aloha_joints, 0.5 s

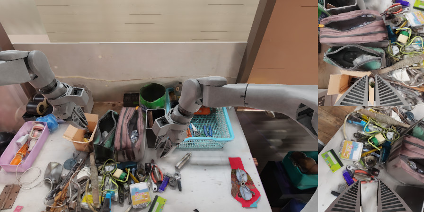R joints 22 -43 -113 -106 35 -21 56, 475 -17 170, -3 35 -94, 87 46 14, 35. L joints -53 53 150 -92 -42 12 -60, 560 300 240, 14 -19 -97, -99 5 -15, 13. Camera -16 -8 883, 73 -1 -68, -1 -100 0
[-0.932, 0.921, 2.625, -1.607, -0.741, 0.204, -1.047, 0.10, 0.378, -0.749, -1.978, -1.857, 0.614, -0.371, 0.982, 0.29]

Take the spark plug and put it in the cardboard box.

[-0.898, 0.875, 2.633, -1.514, -0.709, 0.135, -1.047, 0.00, 0.417, -0.684, -2.026, -1.874, 0.524, -0.417, 1.006, 0.31]
